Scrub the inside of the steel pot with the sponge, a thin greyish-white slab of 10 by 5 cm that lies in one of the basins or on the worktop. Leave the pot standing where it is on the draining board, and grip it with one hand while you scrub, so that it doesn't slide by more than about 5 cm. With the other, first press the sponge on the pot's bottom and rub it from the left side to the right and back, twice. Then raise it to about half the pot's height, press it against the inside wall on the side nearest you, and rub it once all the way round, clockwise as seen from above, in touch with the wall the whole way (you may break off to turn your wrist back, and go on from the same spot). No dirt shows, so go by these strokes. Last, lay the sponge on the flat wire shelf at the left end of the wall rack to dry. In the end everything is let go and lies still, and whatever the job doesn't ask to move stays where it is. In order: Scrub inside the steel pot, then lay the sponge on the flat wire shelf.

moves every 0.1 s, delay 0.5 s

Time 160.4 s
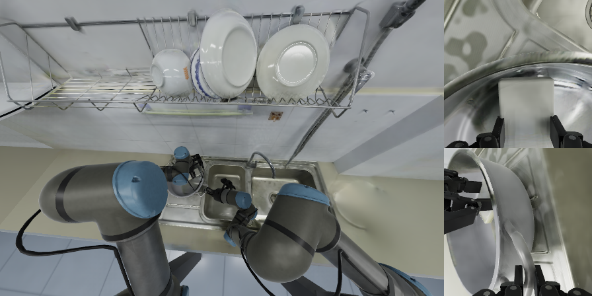C558 R464716304428563529559578477013 L438724335500600500539500408047

R500500501500504500490 L502499481500535500490
R501500501500504500490 L499498481500535500490
R501500501500505500490 L497498481500535499490
R501500501500504500490 L494499481500534499490
R501500501500504500490 L491499481500534499490
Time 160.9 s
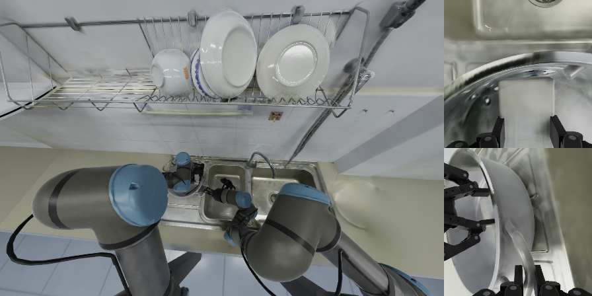C558 R464716303428563529558578477013 L442724327500600500484500401047

R501500501500504500490 L488499481500535500490
R501500501500505500490 L487498481500535500490
R501500501500504500490 L485498483500535500490
R501500501500504500490 L484498484500534500490
L483499487500535500490
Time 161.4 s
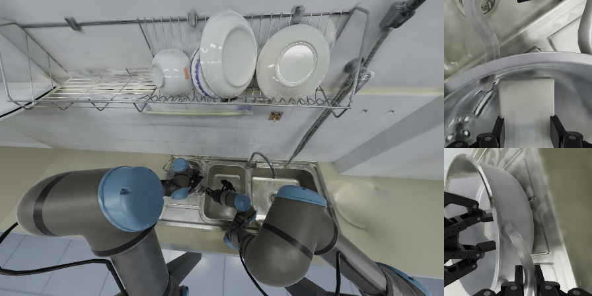C558 R464716303430563533557578473012 L439724318500600500434500425047

L482499489500535500490
L481499491500535499490
R501500501500501500490 L481499493500535499490
L481499496500534500490
R501500501500502500490 L480499498500535500490
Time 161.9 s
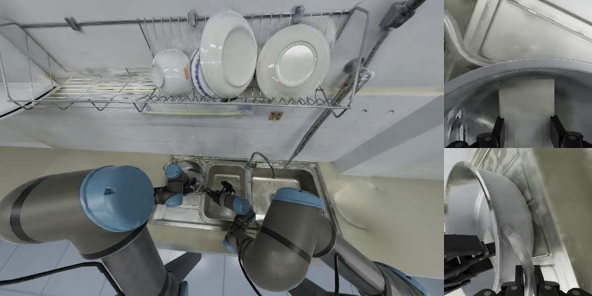C558 R464716303432563538555578469012 L432723311500600500404500472047

L480498500500535500490
R501500500500502500490 L480499501500535500490
L484499503500529500490
L486499504500524500490
L493499502499513500490
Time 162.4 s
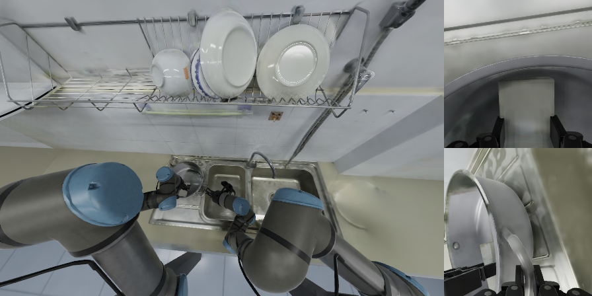C558 R464716304432563538554578469012 L423723309500600500404500528047

L497499501500505500490
hold
hold
hold
hold
